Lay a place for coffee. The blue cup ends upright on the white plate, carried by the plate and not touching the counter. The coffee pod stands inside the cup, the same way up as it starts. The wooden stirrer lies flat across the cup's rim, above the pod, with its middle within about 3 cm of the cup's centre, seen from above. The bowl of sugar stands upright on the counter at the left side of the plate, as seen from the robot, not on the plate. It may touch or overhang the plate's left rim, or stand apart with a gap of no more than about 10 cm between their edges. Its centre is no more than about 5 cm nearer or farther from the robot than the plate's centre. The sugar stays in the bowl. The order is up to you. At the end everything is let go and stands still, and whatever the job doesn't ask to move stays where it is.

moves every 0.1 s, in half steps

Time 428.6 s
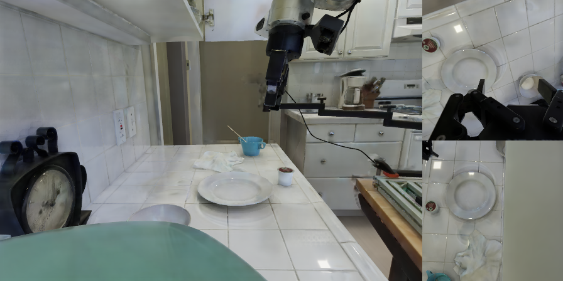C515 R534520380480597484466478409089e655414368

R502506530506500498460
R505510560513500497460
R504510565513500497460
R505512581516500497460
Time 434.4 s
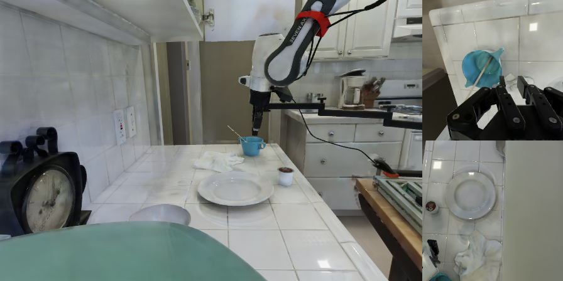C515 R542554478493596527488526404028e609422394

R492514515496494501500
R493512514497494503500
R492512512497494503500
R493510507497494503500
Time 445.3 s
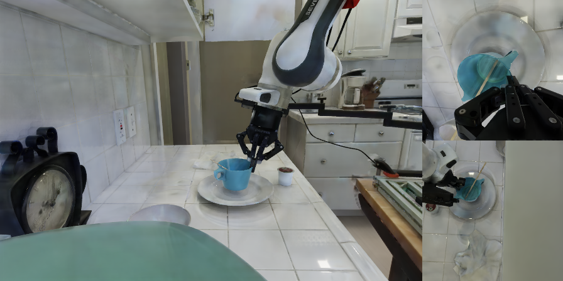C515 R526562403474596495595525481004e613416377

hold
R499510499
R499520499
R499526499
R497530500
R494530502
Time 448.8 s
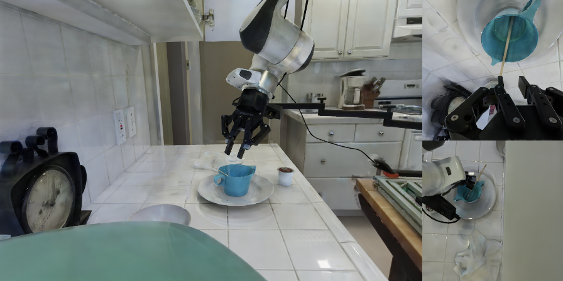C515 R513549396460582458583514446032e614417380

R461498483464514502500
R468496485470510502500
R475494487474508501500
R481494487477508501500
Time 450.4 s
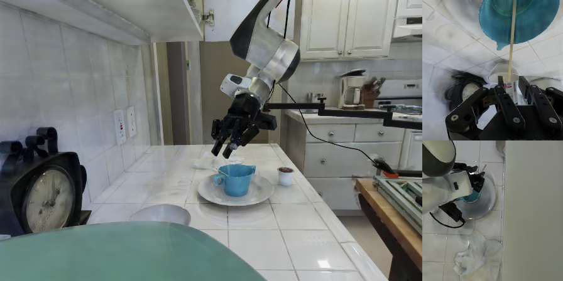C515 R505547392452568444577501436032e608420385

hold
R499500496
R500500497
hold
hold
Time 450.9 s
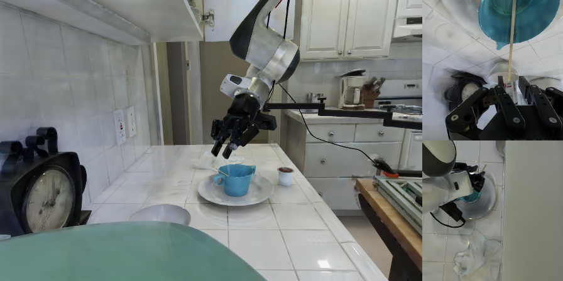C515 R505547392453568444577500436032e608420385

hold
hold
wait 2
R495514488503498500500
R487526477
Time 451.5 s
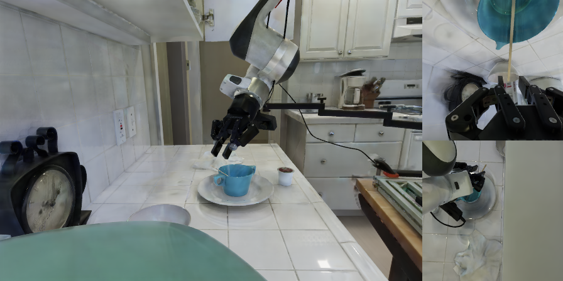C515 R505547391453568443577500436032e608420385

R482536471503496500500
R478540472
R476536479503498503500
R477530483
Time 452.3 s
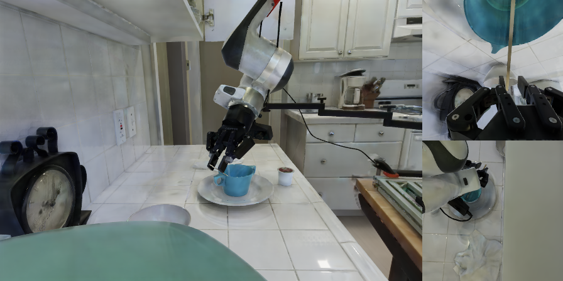C515 R502553385456568441578497438029e602423386

R490508501505500506491
R492506499505500506500
R492506499505500506500
R494506500
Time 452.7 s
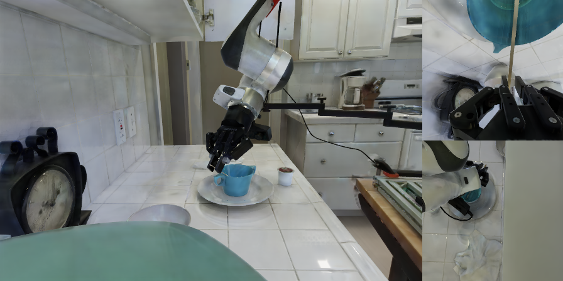C515 R501554385455569443579500438020e602423386

R497504500
hold
R501500504
R501498504
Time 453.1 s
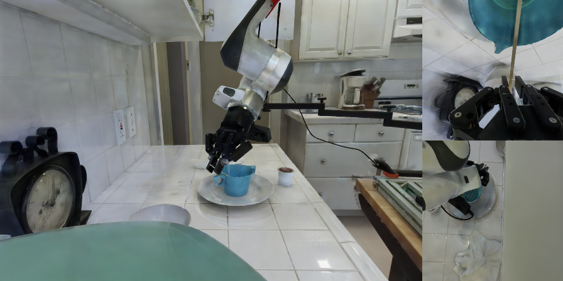C515 R501554385454569443579501438020e602423386

R503498503499500499480
R501498501499500499480
R501498499499500499483
R501498499499500499493
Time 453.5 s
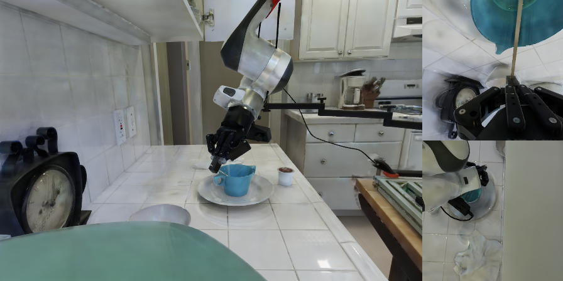C515 R501554385454569443578501438004e602423386

hold
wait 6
R494488487
R484476476
R482478473507498493496
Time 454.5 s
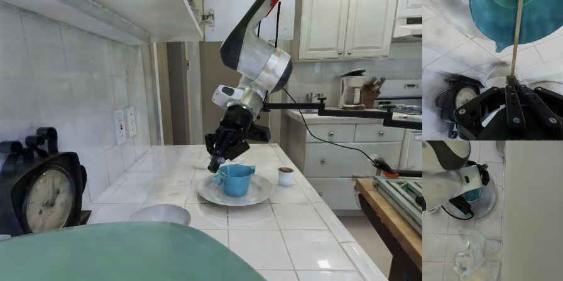C515 R500553384455568443578500438004e602423386

R484482476516498488496
R490492482530500479496
R491498484538500474496
R492500485543500473496
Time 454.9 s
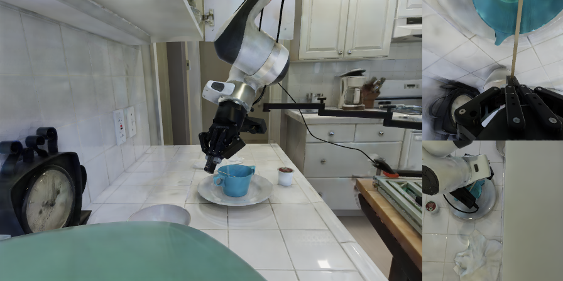C515 R498553381464579451579498439004e602422383

R491500487543502473496
R493500493543502473496
R496502498543504473496
R518506505540496478496
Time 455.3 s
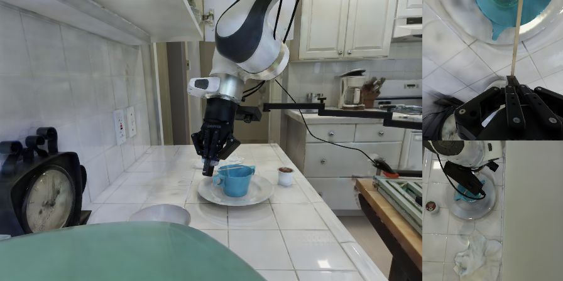C515 R498554379477591467580498440004e601422378

R538510509534488484496
R564512518525476489496
R583512525520470493496
R583506525514472495496
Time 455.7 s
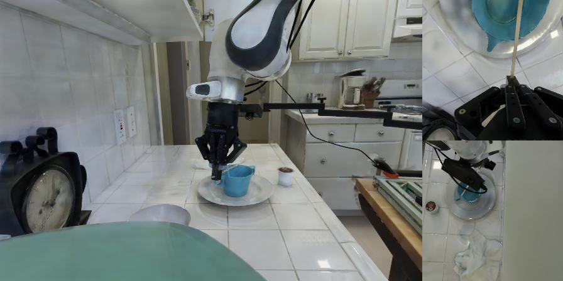C515 R504558381487597479585500448004e601421376

R581500522510470496496
R575498519509472498496
R568496517507474499496
R561496515507476499496
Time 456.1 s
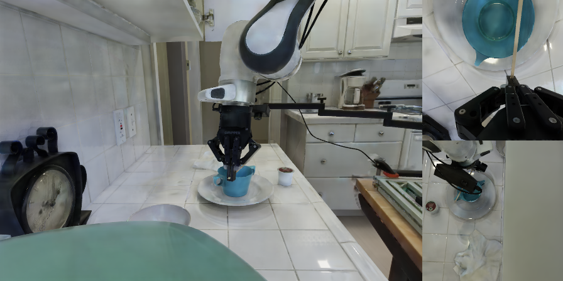C515 R512559383491598482591500458004e605420376

R547494511504482499496
R535500509503486500496
R526504509503490500496
R522508507501492501496
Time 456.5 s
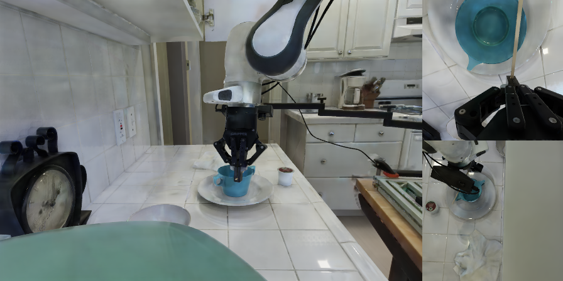C515 R516560384493598482592499461004e606419376

R518512508501492501496
R516514510503492503496
R514518509503492503496
R509516508503494503496
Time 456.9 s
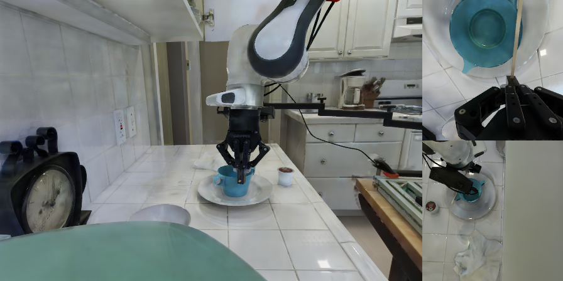C515 R518562384494598482593499463004e606419376

R507514507503494503496
R502510509503494503496
R502506509501494504496
R501506507502494506496
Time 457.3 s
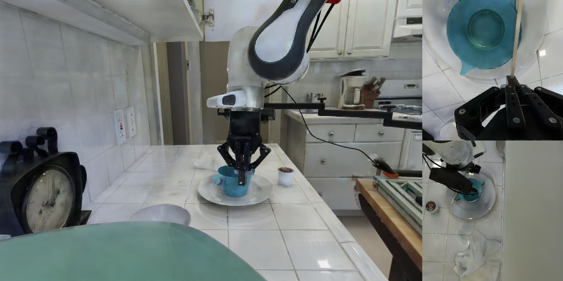C515 R518562384494598482593499463004e605419376

R501504507502496506496
R502504506
R501504501
R501500499
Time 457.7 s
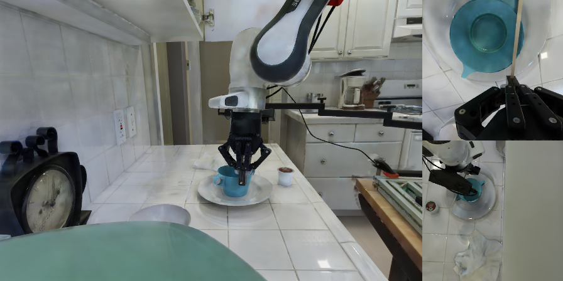C515 R519563386493598483594501465004e605419376

R499500496
R498498494
R498498494
R499498496
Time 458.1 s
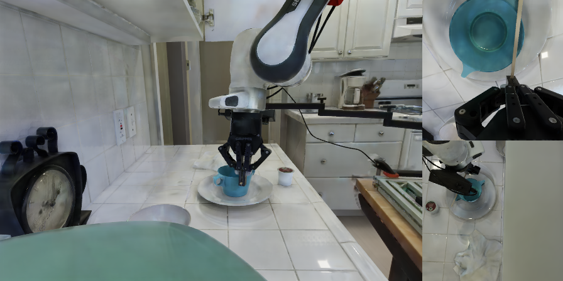C515 R518563385492598483594501465004e605419376

hold
hold
hold
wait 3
R500498500500500500516
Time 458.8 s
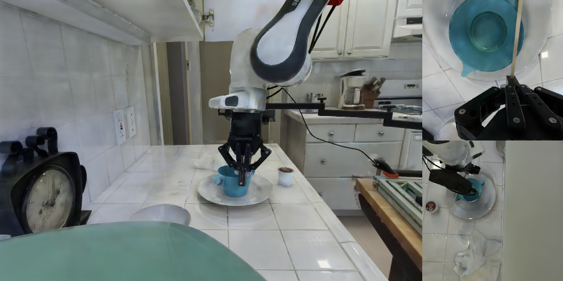C515 R518563385492598483594501465005e605419376

R500498500500500500516
R500498500500500500515
R500498500500500500506
hold
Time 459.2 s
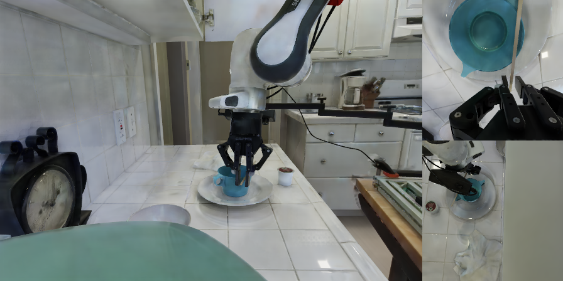C515 R518563385492598483594501465020e606419376

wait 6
R504474504
R505450509
R528450531502510496500
R552458550505520493500
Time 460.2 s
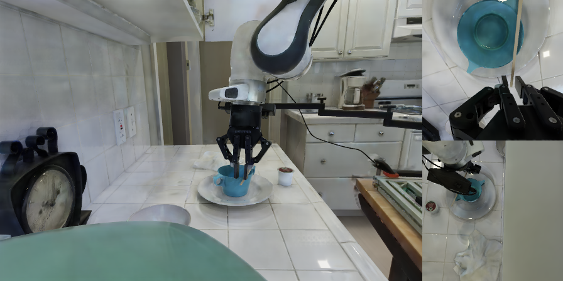C515 R518558387491598483593503463020e609418375

R553476544505518490500
R566490551506522489540
R573494555508526488540
R577496560508530488540
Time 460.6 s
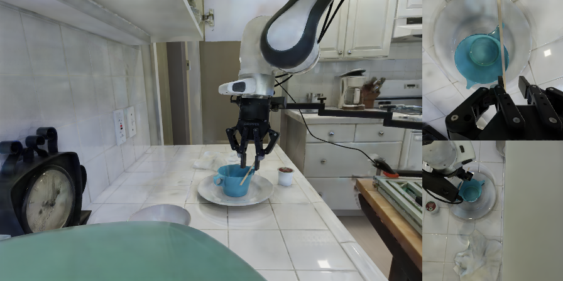C515 R524556393491599486589501454033e614416375

R582494566509532489540
R587490568509536489534
R583488563510534491525
R583492563512536489516
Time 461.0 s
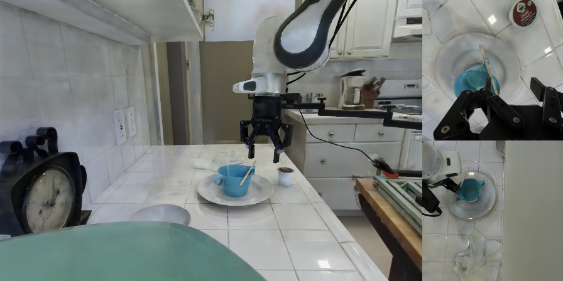C515 R535556403493599491580500440069e620414376

R583494563512536489507
R574498557510534491500
R568504552509530492500
R558506545507524493500
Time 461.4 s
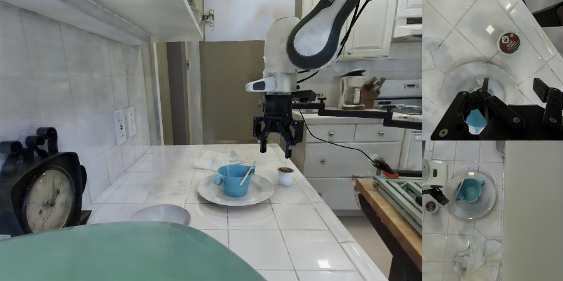C515 R545555411496600495569499428076e626413375

R550508538509520495500
R540508534509516495500
R534508529507514496500
R528506526507512496500
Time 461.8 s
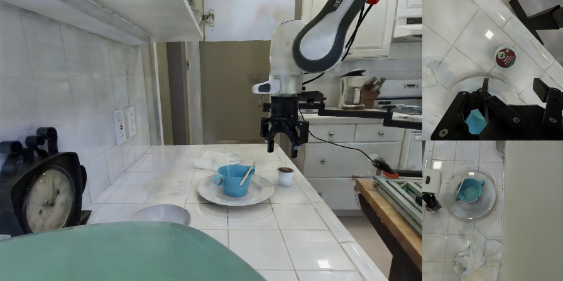C515 R551557416498600497563499422076e627413376

R524506524506510498500
R524504524506508498500
R524504524507508499500
R524504524509508498500
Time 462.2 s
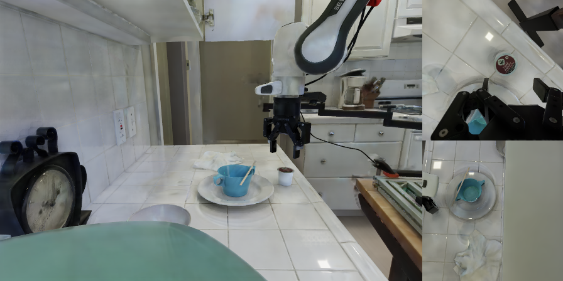C515 R553558418499600498560499420076e628413376

R520504520506508498500
R516502515506506498500
R511500512504504499500
R509500510504504499500
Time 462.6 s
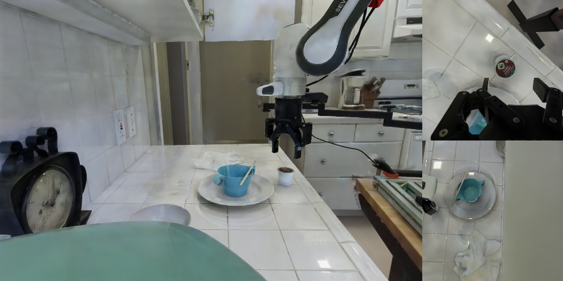C515 R554558418499600498559499419076e628413376

R508498512504502499500
R508498512504502499500
R508498509
R505500506
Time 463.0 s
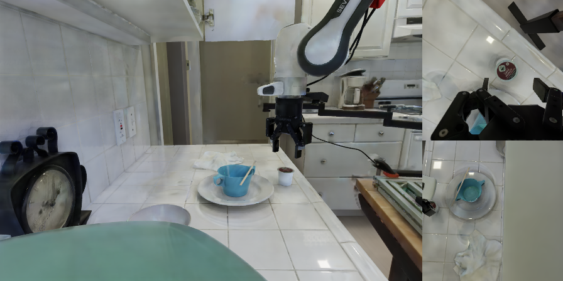C515 R555558420499600499558500419076e628413376

hold
hold
hold
hold
R499522499
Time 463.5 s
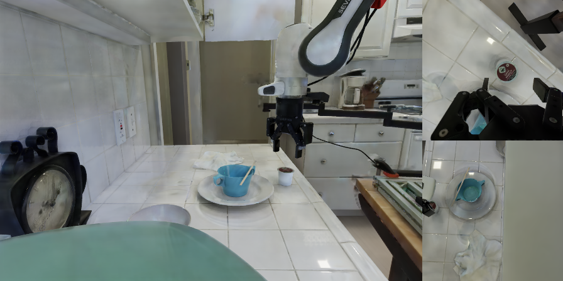C515 R556558420499600500558501419076e628413376

R499540499
R499544499
R499552499
R496552501
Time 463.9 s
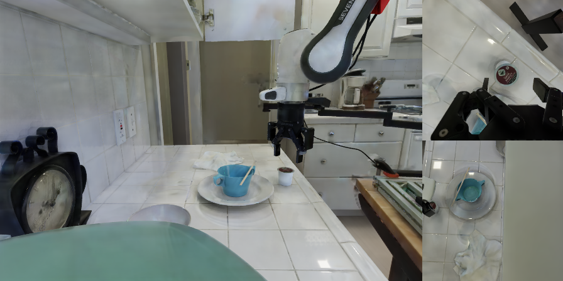C515 R556561420499600501558502419076e626413377

R496548501
R494544500
R493538501
R493536501
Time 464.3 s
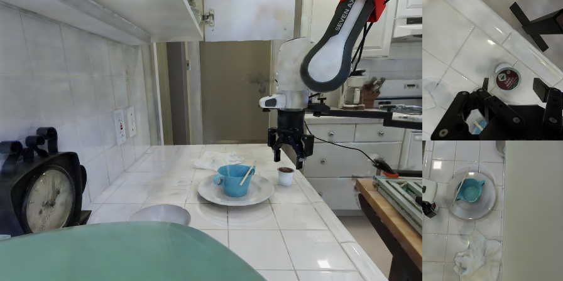C515 R557566420499600501558502419076e621415379

R492534499
R492528499
R492528499
R492526499
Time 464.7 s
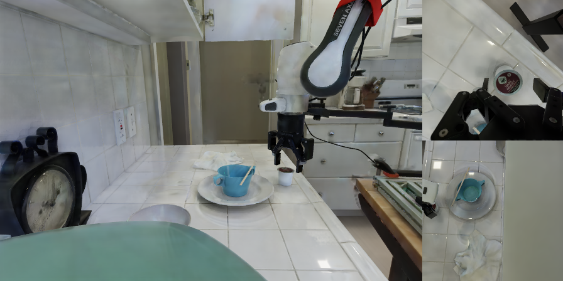C515 R557569420499600501558502419076e619415381

R490522501499500499488
R490520501499500499488
R490516501497500500491
R489514499
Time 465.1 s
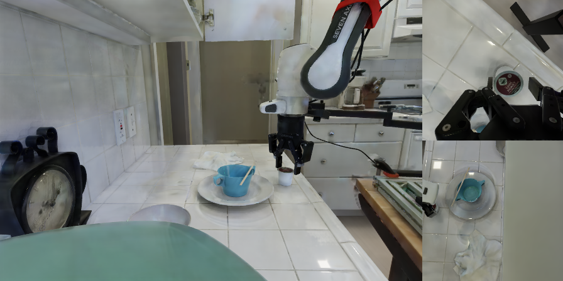C515 R557570420499600502558502419064e618416381

R490514498
R492514499
R492512499
R490510501
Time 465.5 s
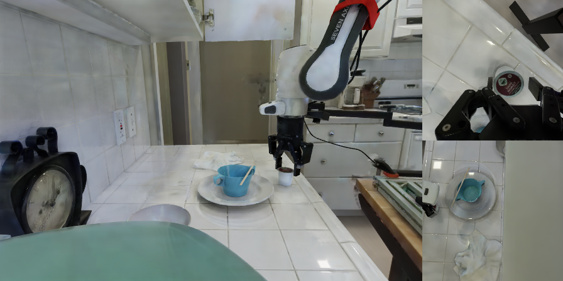C515 R556571420499600501557501418064e616416382

R491506502
R496502501
R499500501500498500460
R501498499500500500460
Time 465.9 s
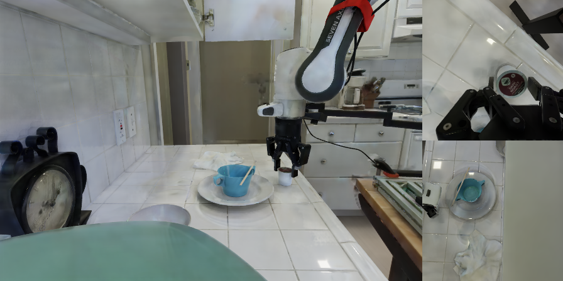C515 R555572420499600500558501419061e615417383

R501496499500500500460
R501496499500500500460
R503496497500500500460
R503496497500500500460
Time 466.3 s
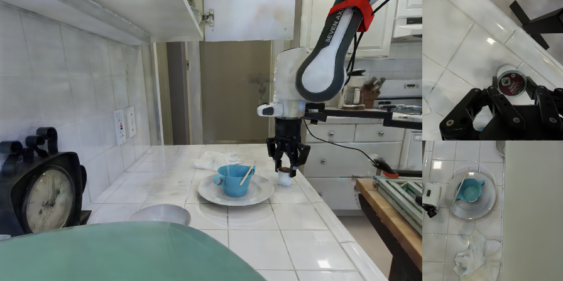C515 R555572420499600500558501419050e615417383

R503496497
R503496497
R503496497
R504496499
R503496500
R503496500
R503498500
R504498499
R504498499
R504498499
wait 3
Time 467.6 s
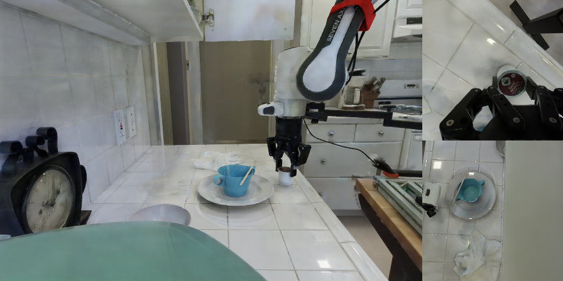C515 R556572420499600500558501419050e616416382

R500476500
R499452499
R478432490501510499490
R457418482501520499490
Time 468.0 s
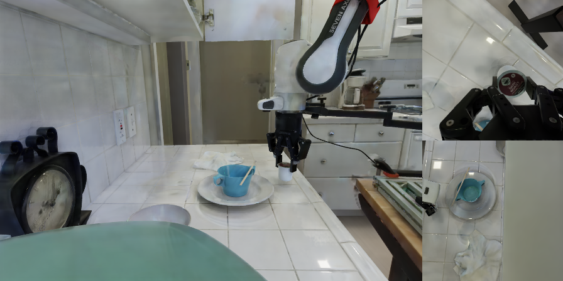C515 R555566419499600500556500417050e620415380

R428412470501530499490
R406412463501538499490
R393418461503544497490
R386424462503550497490
